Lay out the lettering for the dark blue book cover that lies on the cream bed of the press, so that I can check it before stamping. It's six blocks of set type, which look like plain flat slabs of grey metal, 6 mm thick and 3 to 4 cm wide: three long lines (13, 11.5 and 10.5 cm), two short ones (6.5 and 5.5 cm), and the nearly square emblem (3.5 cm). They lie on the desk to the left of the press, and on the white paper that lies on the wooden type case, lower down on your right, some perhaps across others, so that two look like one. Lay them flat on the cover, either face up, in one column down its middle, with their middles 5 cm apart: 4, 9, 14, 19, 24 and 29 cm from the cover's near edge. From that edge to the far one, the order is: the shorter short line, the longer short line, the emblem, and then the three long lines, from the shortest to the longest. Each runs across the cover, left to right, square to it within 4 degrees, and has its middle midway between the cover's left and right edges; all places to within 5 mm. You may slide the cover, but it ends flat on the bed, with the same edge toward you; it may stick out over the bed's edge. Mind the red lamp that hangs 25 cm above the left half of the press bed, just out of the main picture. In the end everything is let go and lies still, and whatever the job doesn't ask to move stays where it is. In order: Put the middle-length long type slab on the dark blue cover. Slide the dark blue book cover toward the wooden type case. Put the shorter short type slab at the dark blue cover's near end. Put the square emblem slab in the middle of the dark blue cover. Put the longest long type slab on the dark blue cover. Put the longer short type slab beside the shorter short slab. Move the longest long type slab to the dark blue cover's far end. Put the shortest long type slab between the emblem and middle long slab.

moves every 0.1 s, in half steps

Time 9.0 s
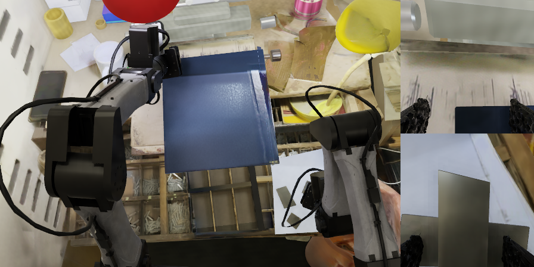C559 R568756350517578560592509462064 L463673410506561579599486502061

L499514492494500501500
L499514492494500501500
L499514492494500501500
L499514492494500501500
L505514491494500501500
L513512493
L523512491
L535510490
L543510491
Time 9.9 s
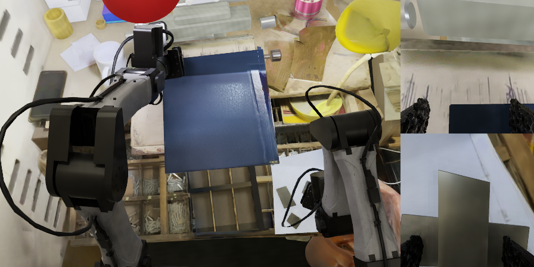C559 R568756350517578560592509462064 L465673410505561579599489503061

L551510490496502496500
L557510486495500494500
L560508481495500494500
L566508479495500492500
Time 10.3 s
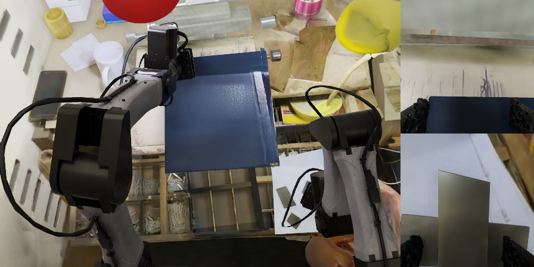C559 R568756350517578560592509462064 L471673409503561579600491503061

L574508474495500490500
L575508472495502490500
L575508470495502488500
L571508470495500488500
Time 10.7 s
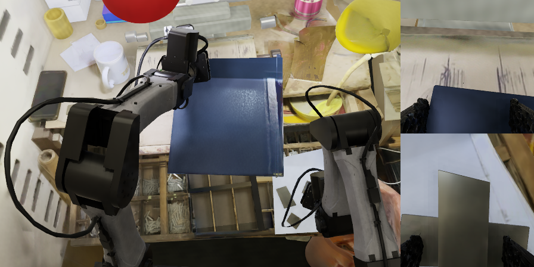C559 R568756350517578560592509462064 L480673406503561579600492503061

L573508468495500488500
L558508474495500488500
L556506474495502488500
L550508477495502488500
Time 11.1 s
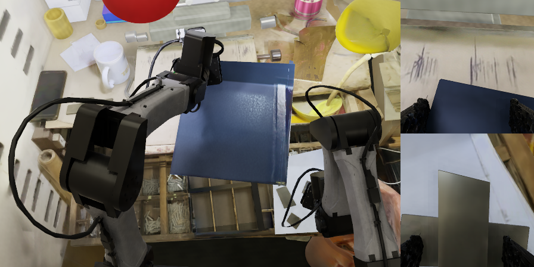C559 R568756350517578560592509462064 L486673404502560580600492504061

L554506476495502488500
L550506479495504488500
L550506479495506488500
L548506481495506487500
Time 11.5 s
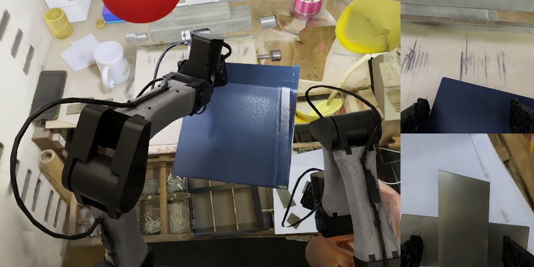C559 R568756350517578560592509462064 L488674403500560580600493506061

L552506480493506487500
L556506480493508487500
L558506480493508487500
L560506479493510487500
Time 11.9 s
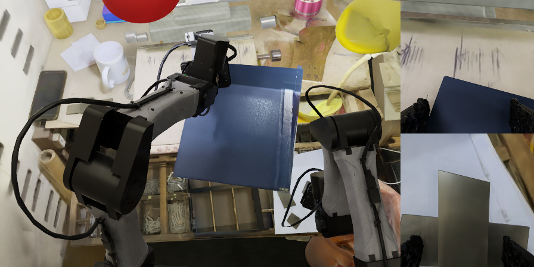C559 R568756350517578560592509462064 L490674402499560580600493507061

L556506482493510487500
L551506485493510487500
L549506487492510485500
L547506487492510485500
L547506487492510485500
L547506487493510487500
L547506487493510487500
L547506487493510487500
L547506487493510487500
L547506487492510485500
L553506486492510485500
L557506484493510487500
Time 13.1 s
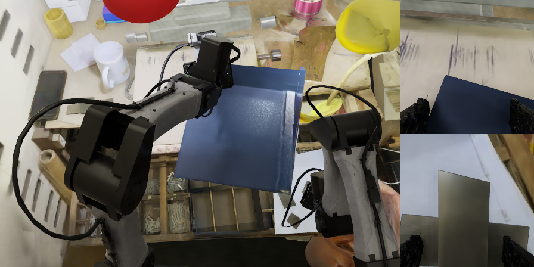C559 R568756350517578560592509462064 L491673401498560580599493507061

L559506484493510487500
L561506483493512487500
L561506483493512487500
L559508486492512485500
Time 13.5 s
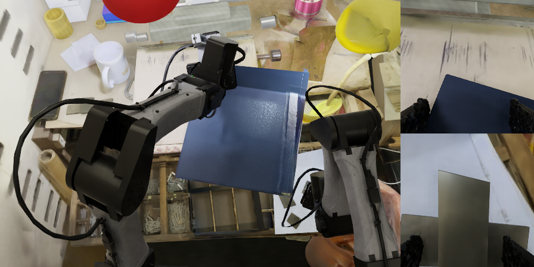C559 R568756350517578560592509462064 L493673400498560580600494507061

L555508486492510485500
L553508488492510485500
L551508488492510485500
L551508488492512485500
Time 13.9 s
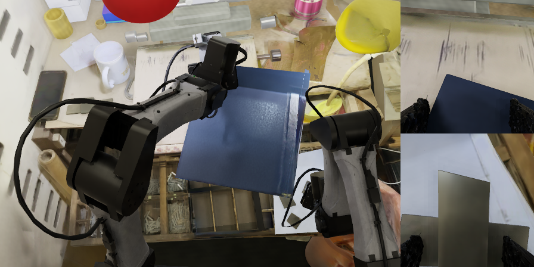C559 R568756350517578560592509462064 L494673400498560580599494508061

L551508488492512485500
L551508488494512485500
L551508488494512485500
L551508488494512485500
R500500500500498500460 L527500493495512487500
R500502500500498500460 L506492499495510487500
R500500500500498500460 L494480503495510488500
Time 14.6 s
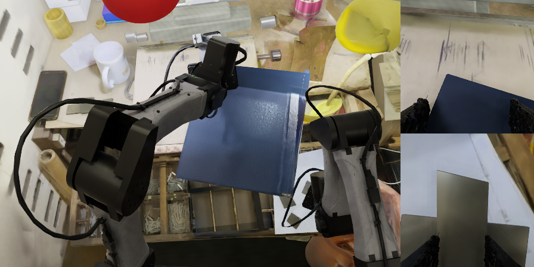C559 R568756350517578560592509462037 L493673400498560580600493507061

R498500500500498500465 L484470504495510488500
R498500500500498500465 L476454503505516487500
R498500502500498500465 L462442504515520486500
R500490498 L438432501521520486500
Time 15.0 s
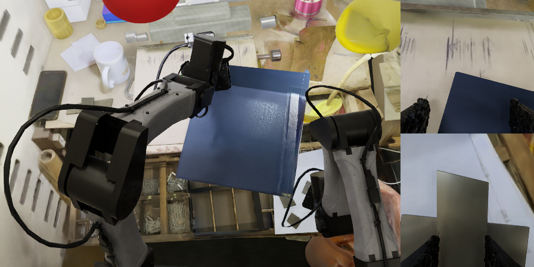C559 R568756350517578560592509462037 L489673399506563578599490501061

R500482496 L426422502525520485500
R498480500 L447420508527518487500
R498462498 L449412512529518487500
R497446494502496500490 L449406512533520488500
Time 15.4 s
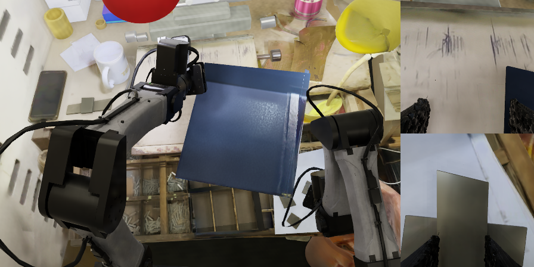C559 R568754350517578560592509462037 L478673397513562577599486495061

R499446492 L451404511533518488500
R502434496502488498490 L443402514533514490500
R504424498500480498490 L450398517533516490500
R506414497500476496490 L445396516533514492500
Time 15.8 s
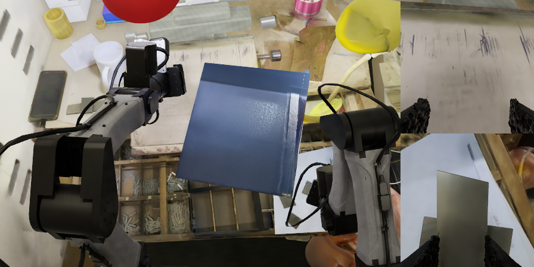C559 R569743350515577563594509467037 L466673396517562577598482492061

R504408502500472496490 L443398516534512494500
R500414498496470496490 L447400516534514494500
R499418492492468497490 L449406515532514497500
R496446484490474497490 L463406516532512499500
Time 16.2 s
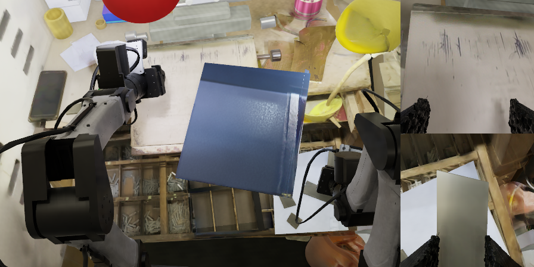C559 R571726353510573568597508477037 L455672396520561576597479491061

R494452481488472497490 L464412520530512499500
R491454475484470500490 L458418523528510501500
R496438478486468500490 L444424524526508501500
R494446485490472499490 L451424527525506503500
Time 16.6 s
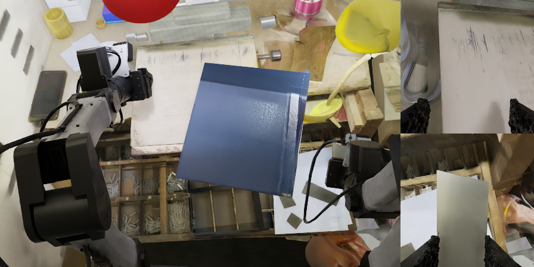C559 R572714353504573568599506487037 L448673394522562576597478491061

R489448487488470499490 L453430533525506503500
R487444491486466501490 L454434537523506506500
R488424499490464501490 L442440536521504506500
R488432501494470501490 L450434536523504506500
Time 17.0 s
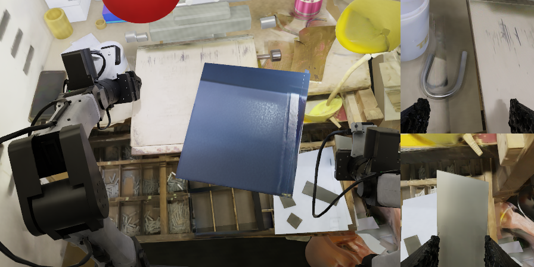C559 R573706354498575566600505497037 L441676394521564573597477492061

R482436498492468501490 L450438536521504508500
R479438492488466503490 L448444536517504508500
R480420498490464503490 L435454535511502509500
R482424504496468502490 L443458530511502509500
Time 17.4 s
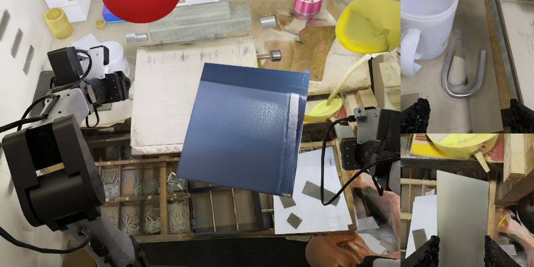C559 R572693356490577563599504511037 L433678395520568570597477494061

R474424501496466502490 L445460528509502509500
R470426497494464503490 L447456532509502511500
R468410503494462503490 L438458537509500513500
R472418505498468504490 L443454534511500513500
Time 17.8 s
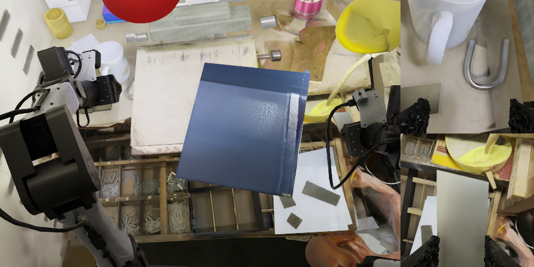C559 R570682359482579559597503526037 L426683394519574565597478497061

R464422504498466504490 L441460530507498513500
R456430501494464505490 L437464533506496515500
R448420506494460503490 L427468534502494518500
R456440507494466505490 L437464531506496517500
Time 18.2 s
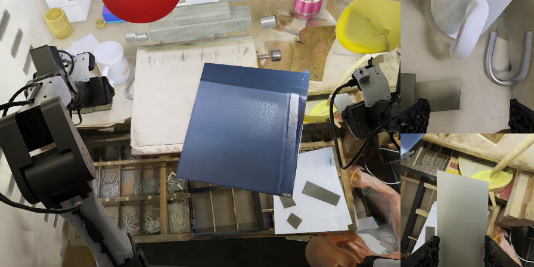C559 R568669363476578557593501538037 L420687394517579558598479500061

R440454504492464505490 L437468529504494520500
R428462504488460505490 L437470529502494522500
R417450513490458503490 L431474532498494522500
R410448520492456503490 L431478530497492525500
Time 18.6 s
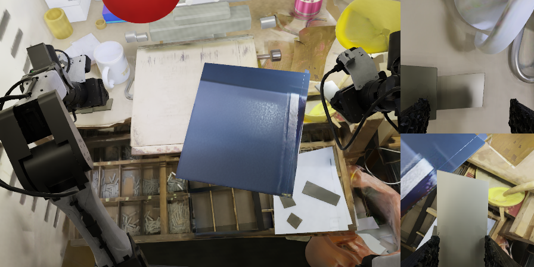C559 R559662367468580550585500553037 L415691394512585551599483504061

R405458516492456503490 L435480527495492525500
R407472512490456503490 L440478525495492525500
R407486512490456503490 L447476528495494525500
R405490512490456501490 L453474527495494525500
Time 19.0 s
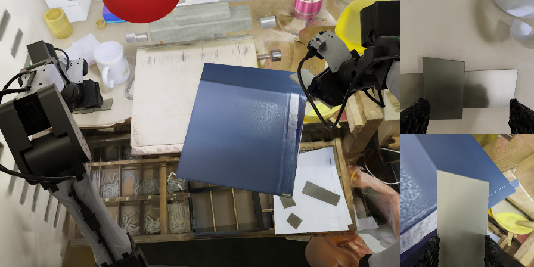C559 R548658372462582543575500567037 L411695393506591542599489508061

R409490512490458501490 L459472529497494525500
R407494512492458501490 L465474530502496520500
R407500510492456501490 L473478531508498515500
R414504505492458501490 L478476535513500513500
